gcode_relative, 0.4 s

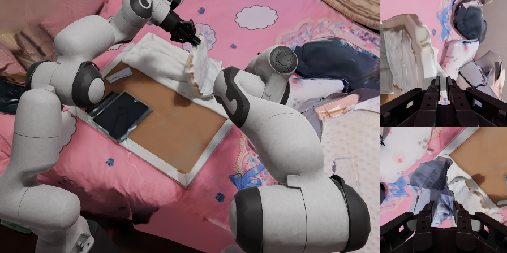R 588 -131 327, 44 25 -86, -50 87 0, 30. L 774 102 252, 5 -78 -62, 4 -62 78, 10. Camera -153 -170 1235, 49 15 -86, 30 -95 0

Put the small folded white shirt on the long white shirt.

T1 G91 G1 X20.2 Y21.7 Z-13.9 A0.1 B-0.9 C0.3 S0.3
T2 G91 G1 X-3.0 Y47.5 Z-33.4 A3.6 B0.2 C-0.1 S0.0
